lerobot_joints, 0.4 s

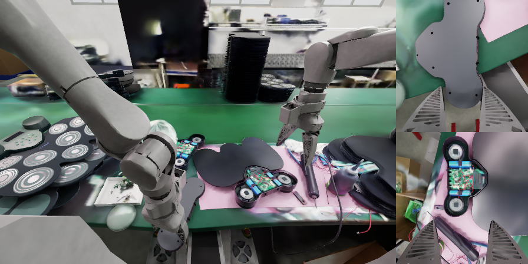R joints 40 -60 -136 -102 17 -11 77, 210 -330 140, -10 -3 -99, 93 35 -11, 119. L joints -37 28 148 -149 -159 -5 46, -18 110 18, 4 0 -100, -35 -94 -2, 86. Base. Camera -234 26 558, 81 0 -59, 0 -100 1
{"right_j1.pos": 39.7, "right_j2.pos": -60.1, "right_j3.pos": -136.5, "right_j4.pos": -101.7, "right_j5.pos": 17.4, "right_j6.pos": -11.3, "right_j7.pos": 77.1, "right_grip.pos": 99, "left_j1.pos": -37.0, "left_j2.pos": 27.9, "left_j3.pos": 148.5, "left_j4.pos": -148.7, "left_j5.pos": -159.4, "left_j6.pos": -4.8, "left_j7.pos": 46.2, "left_grip.pos": 72, "forward.pos": 0.0, "left.pos": 0.0, "turn_left.pos": 0.0}

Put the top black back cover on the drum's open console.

{"right_j1.pos": 39.7, "right_j2.pos": -60.1, "right_j3.pos": -136.5, "right_j4.pos": -101.7, "right_j5.pos": 17.4, "right_j6.pos": -11.3, "right_j7.pos": 77.1, "right_grip.pos": 99, "left_j1.pos": -47.0, "left_j2.pos": 32.5, "left_j3.pos": 143.5, "left_j4.pos": -150.8, "left_j5.pos": -167.7, "left_j6.pos": 4.8, "left_j7.pos": 47.6, "left_grip.pos": 60, "forward.pos": 0.0, "left.pos": 0.1, "turn_left.pos": 0.0}
